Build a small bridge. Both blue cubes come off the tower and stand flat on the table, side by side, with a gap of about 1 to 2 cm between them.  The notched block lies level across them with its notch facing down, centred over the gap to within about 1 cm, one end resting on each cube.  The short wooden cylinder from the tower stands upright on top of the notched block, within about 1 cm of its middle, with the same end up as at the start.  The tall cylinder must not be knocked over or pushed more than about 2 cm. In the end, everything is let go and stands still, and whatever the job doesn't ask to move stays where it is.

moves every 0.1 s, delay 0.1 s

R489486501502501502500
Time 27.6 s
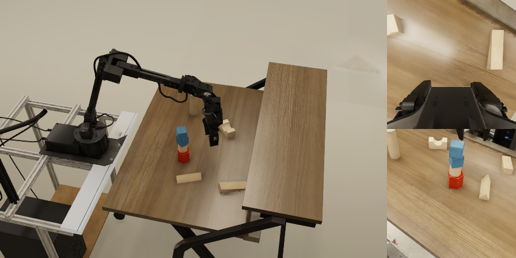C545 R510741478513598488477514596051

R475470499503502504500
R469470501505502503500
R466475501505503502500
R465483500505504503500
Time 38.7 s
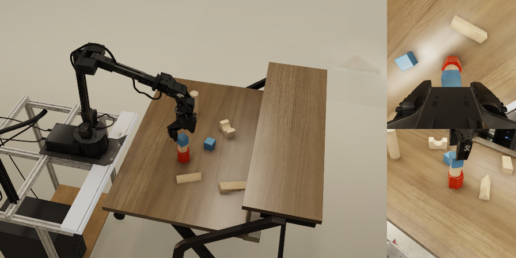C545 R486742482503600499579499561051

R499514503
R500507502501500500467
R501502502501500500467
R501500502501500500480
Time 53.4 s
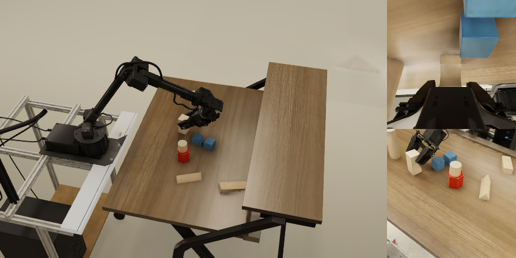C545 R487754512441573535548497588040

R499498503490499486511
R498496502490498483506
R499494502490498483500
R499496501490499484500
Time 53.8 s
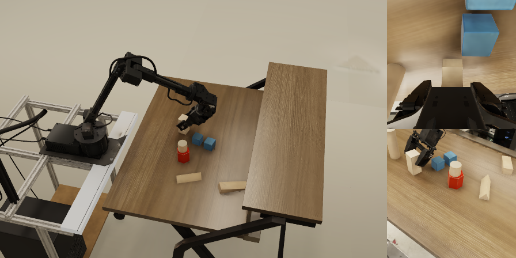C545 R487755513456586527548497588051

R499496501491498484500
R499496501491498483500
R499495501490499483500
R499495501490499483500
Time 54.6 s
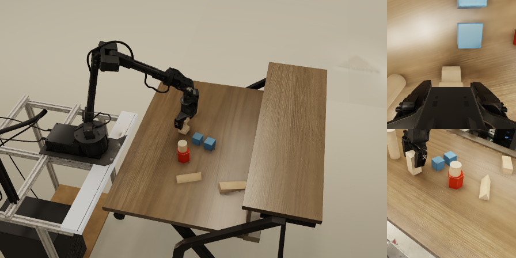C545 R486756512499600503549498587051

R499495502491497484500
R499496502491497483500
R499496503491498483500
R499495504492497484500
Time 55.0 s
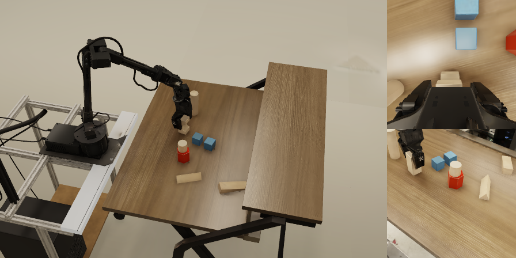C545 R486757512521597489549499587051

R499495504492497484500
R499496503491497483500
R499496504491497484500
R499496505492497485500
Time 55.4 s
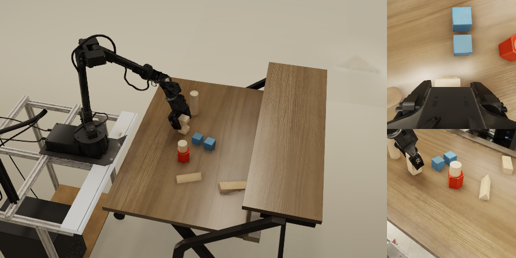C545 R487756511541588476549500587051

R499496506492496484500
R498498504491496485500
R497500503490497486500
R498500503490498485500
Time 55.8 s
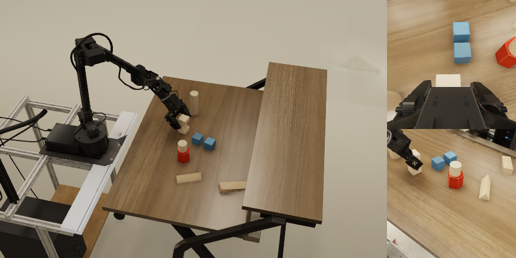C545 R487756512560573468549498587051

R498499503490497485500
R498500504489496486500
R498501504490497486500
R499502505494497492500
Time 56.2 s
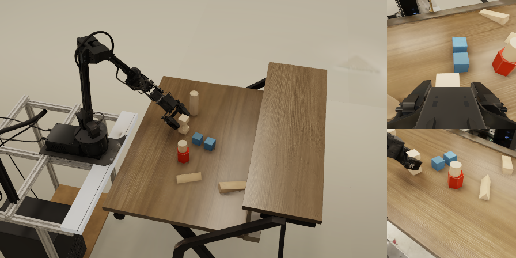C545 R487755511574553459549499587051

R499502504497497499500
R500499502
hold
R500499502
R500499502
R500499502
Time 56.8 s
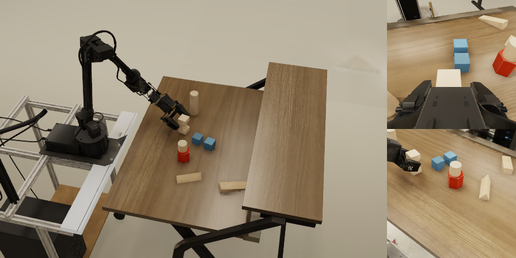C545 R487756512575552459547500588051

hold
hold
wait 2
R504498499500501499500
R508496499500502498500
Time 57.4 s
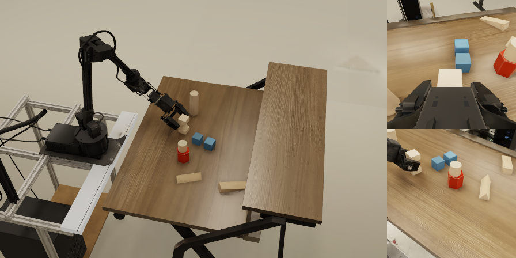C545 R487756512576551459547501588051

R506497499501501498467
R504499499501501499467
R502500499501501500480
R502500499501501500490
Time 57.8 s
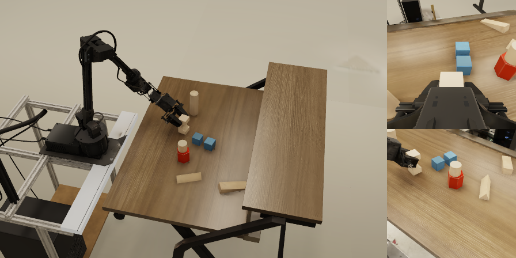C545 R487755512577550459547501588029

R502500499501501500489
R501500499501501500489
R501494500
R500488500
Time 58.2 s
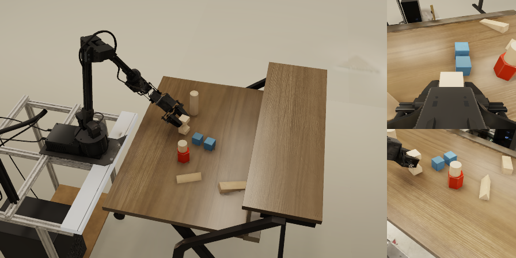C545 R488755512576550459547501588029

R503485498505500505490
R506482497510500510490
R509483494512502511490
R510487491512503511490
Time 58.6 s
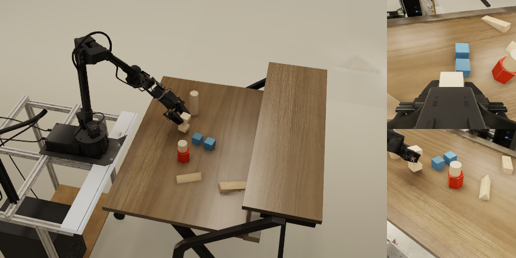C545 R489751511568563463545503589030

R510490490511502512490
R510490490511502512490
R509492489510503513490
R508495488509504514490
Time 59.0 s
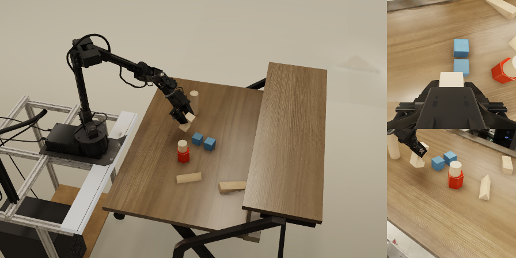C545 R492749508552581473545502589030

R509494489509503514490
R509495489510503514490
R508496490510503514490
R509496490509503515490
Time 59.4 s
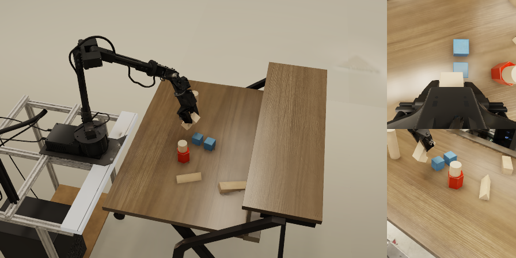C545 R495746505534593483546499589030

R509496491509502515490
R509497491510502514490
R508497491510502515490
R508497491510502515490
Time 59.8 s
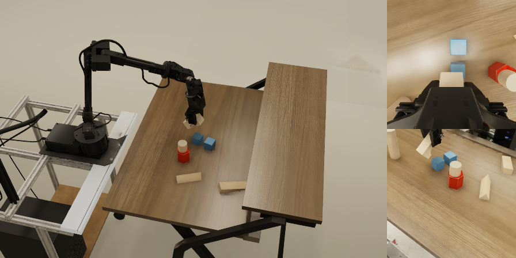C545 R498744502512599495546499589030

R509497491509501515490
R509497491509501515490
R509497492510502514490
R508498492510501515490
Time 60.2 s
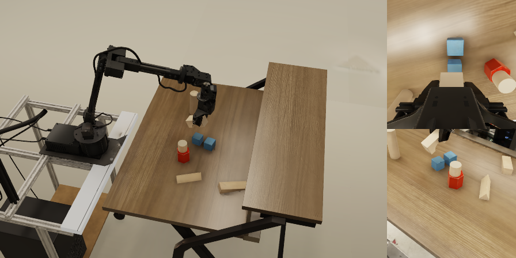C545 R501742499490599507547498588030

R509497492510501515490
R509498492509501515490
R509502492509501515490
R509506493510500515490
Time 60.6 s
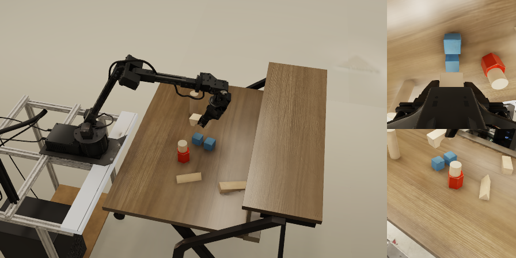C545 R504740496468593519548499588030

R507515494507500509490
R505520496504501504490
R503517500503501502490
R503513501503500501490
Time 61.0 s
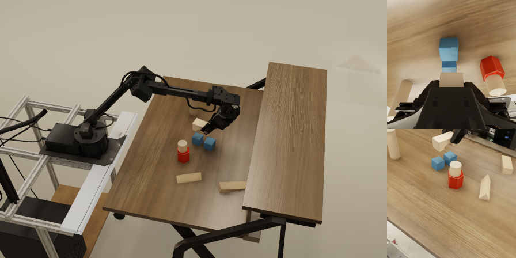C545 R505746495458587524549499587030

R503510501
R502505501
R501504501502500500490
R500505501
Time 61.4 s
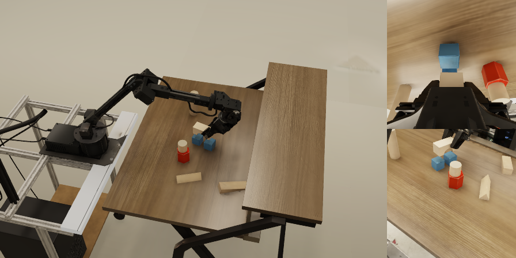C545 R506749494457587525548499588030

R499507501
R499507501502501501490
R499506502
R499504502
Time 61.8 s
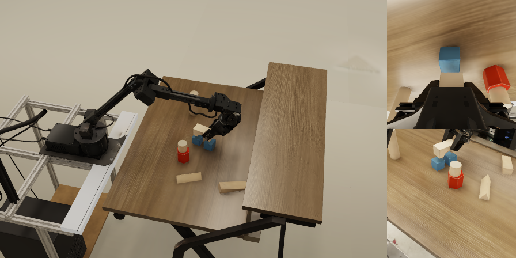C545 R506751494457587526549498587030

R499501502
hold
hold
hold
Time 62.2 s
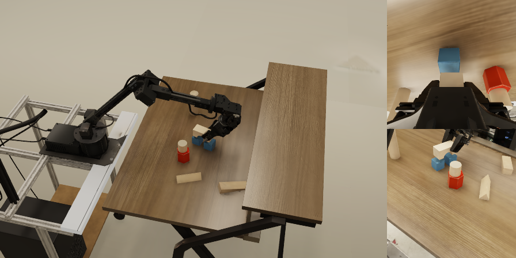C545 R506752494456586526549499587030

hold
hold
hold
hold
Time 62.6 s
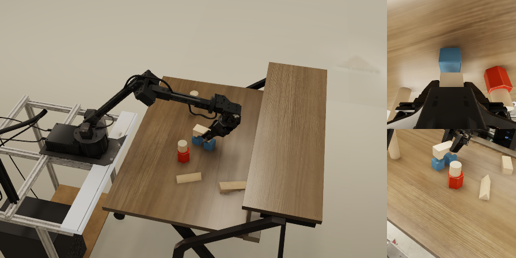C545 R506752495457586527549498587030

R501504499499500500490
R501510497498499500490
R501507497498499500514
R499504499499499501512
R499502499500500501508
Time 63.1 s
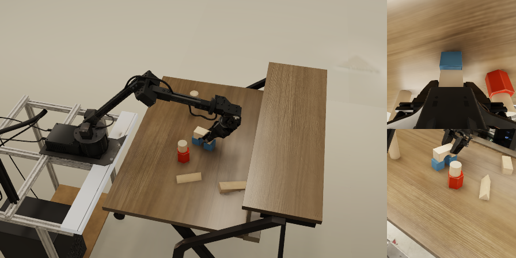C545 R506753495457586527549497587040

R499502499
R499502499
R500502499
R500485499499500500511
R501469499498500499511
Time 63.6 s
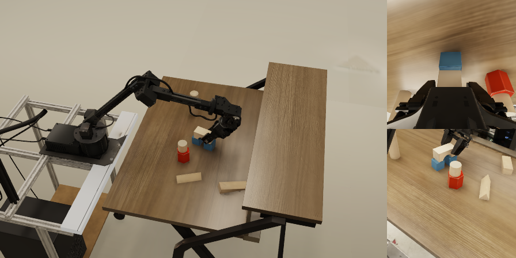C545 R506753495457586527549498587045

R496462497497501496506
R491459496496501493500
R485470490493500487500
R481484486491499483500
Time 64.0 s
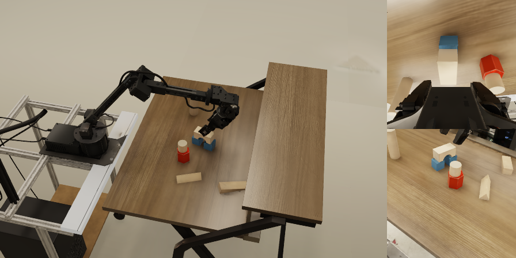C545 R503742493463590523549498587050

R478490484491499483500
R477492484491500483500
R477494484490500483500
R477495485491500484500
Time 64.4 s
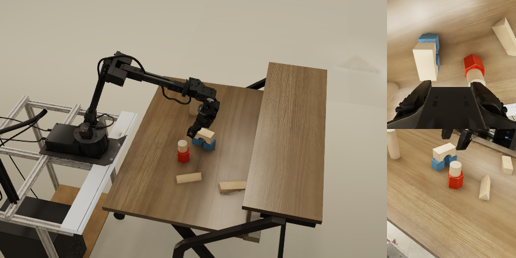C545 R494742487485598510548498588050

R485494491494500490500
R489496492495500492500
R490500492495500491500
R489500491495500492500
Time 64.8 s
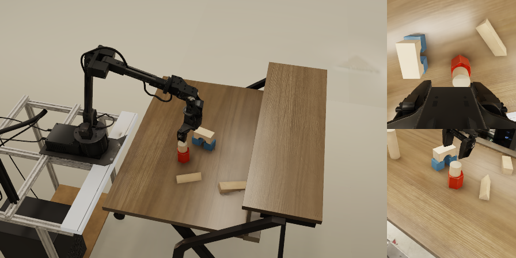C545 R489743484497600504548498587050

R491498492495500493500
R495496495497500495500
R498498498
R500502499
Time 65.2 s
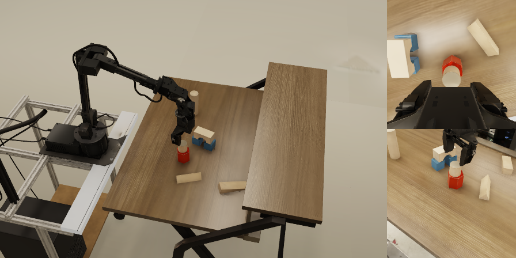C545 R486743482503600500549498587050

R500504499499500500500
R500505499
R500506499
R500504499
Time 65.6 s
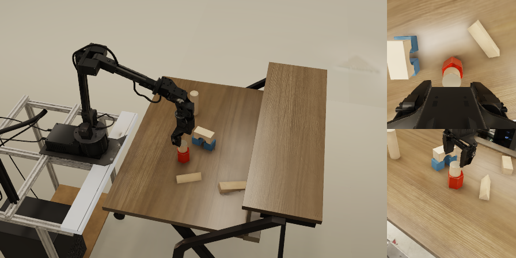C545 R486745482504600500549498587050

hold
hold
hold
hold
R500511499
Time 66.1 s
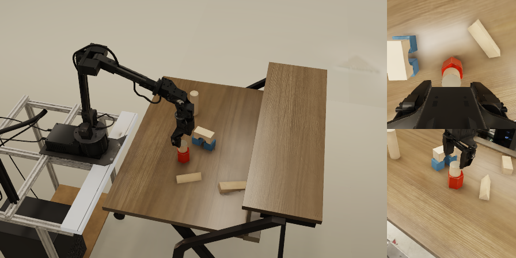C545 R486745482504600500549498587050

R500522499500499501500
R498521499
R499515499
R500507499500500500467
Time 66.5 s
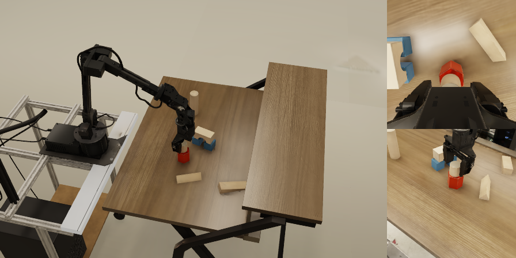C545 R487752481504600499548499588050

R499503500500500500467
R499500500500500500481
R500500500500500500490
R500500500500500500490
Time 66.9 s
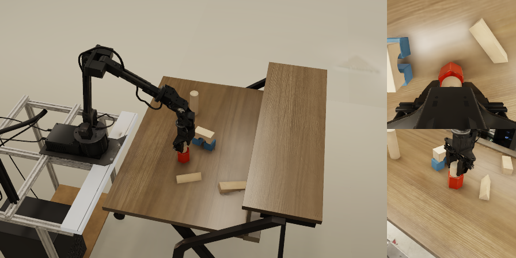C545 R487753481503600499548499588029

R499500500500500500490
R501490500
R502480500500500499490
R512478510
R522477520500500498490
R517485516
R518491519
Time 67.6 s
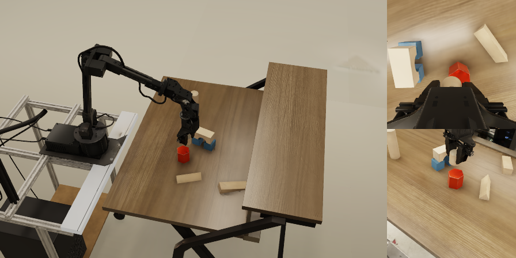C545 R492745485505600499547498588029

R522494522
R524493523
R519496522
R515499519
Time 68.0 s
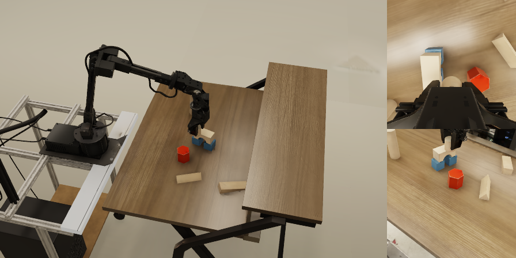C545 R499743492505600499548498588029

R512499516501500501490
R510499514
R509498511
R505502508
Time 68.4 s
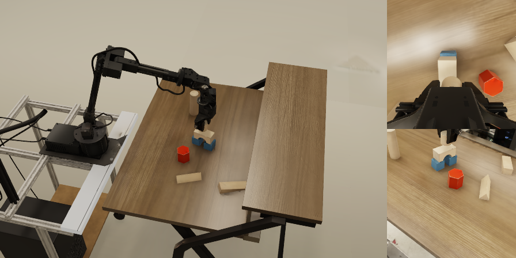C545 R503743496504600499548499588029

R501505505
R500506503
R500506503
R500507503
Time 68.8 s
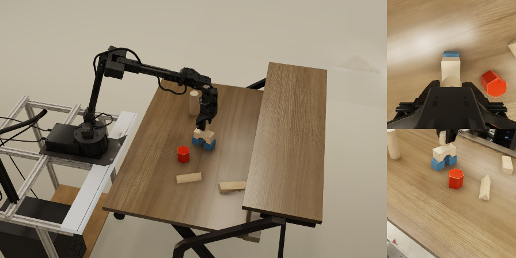C545 R504745496503600499548499588029

R500505503
R500502503
R500500503
R500500503
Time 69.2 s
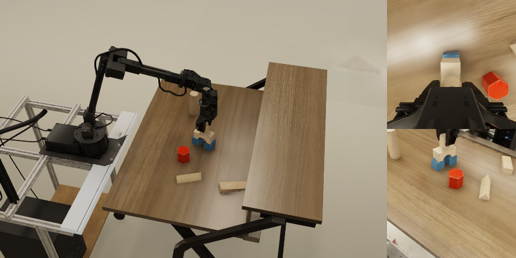C545 R503746496503600499548499588029

R500500503
R500500503
R500500502
R500500502
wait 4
R501505500
R501509500
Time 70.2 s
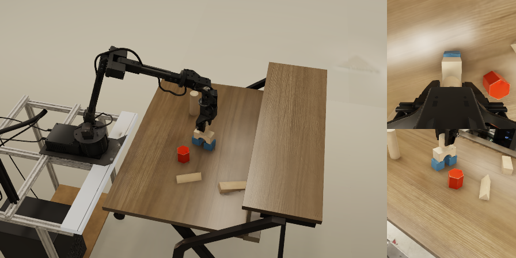C545 R504746497504600499548499588029

R500508500501500500514
R499503500501500500513
R500500500500500500509
hold
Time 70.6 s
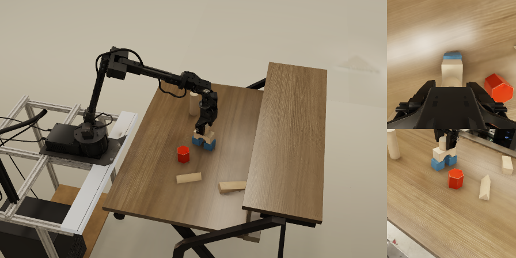C545 R504749497503600499548499588040

hold
hold
R501483500501500499511
R501466501501500499511
R501455501501500498506
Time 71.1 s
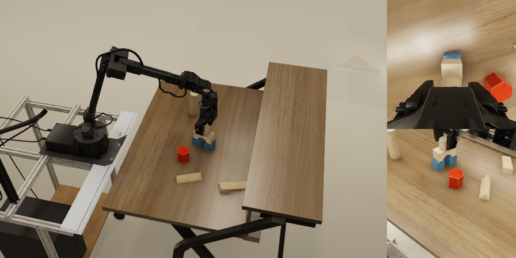C545 R503745497501600499548500588050

R502448501501500497500
R501467500
R501487500
R500495500
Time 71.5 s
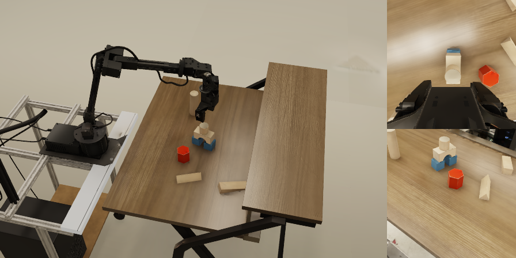C545 R504733497504600500547499588051

R500495500
R499495500
R500496500
R500497500
R500497501
R500497500
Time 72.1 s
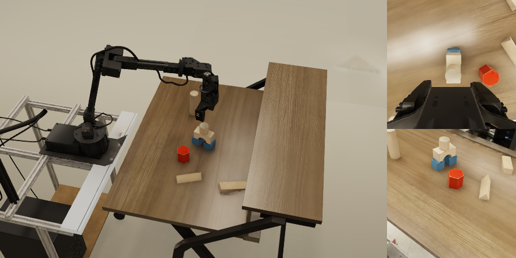C545 R504733497504600500547498588051

hold
hold
hold
hold
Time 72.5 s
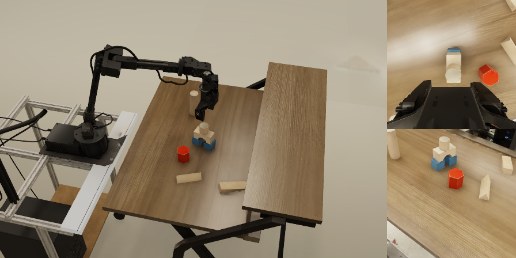C545 R504732497504600500547498588051

hold
hold
hold
hold
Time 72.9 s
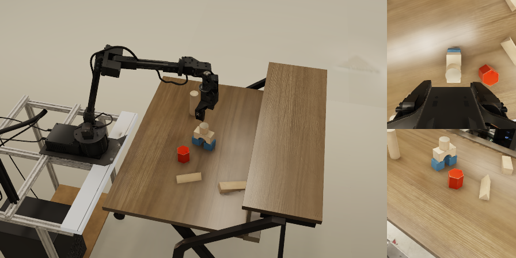C545 R504732497504600500547498588051

hold
hold
hold
hold
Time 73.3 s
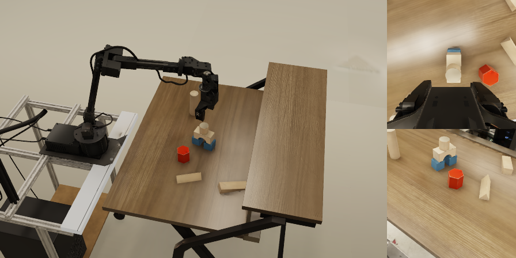C545 R504732497504600500547498588051

hold
hold
hold
hold
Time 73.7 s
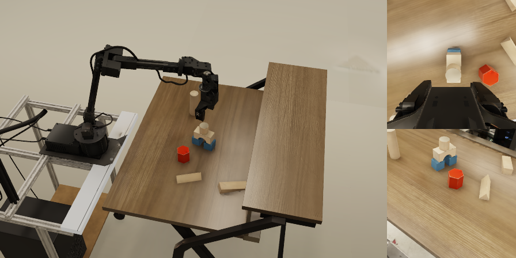C545 R504732497504600500547498588051

done
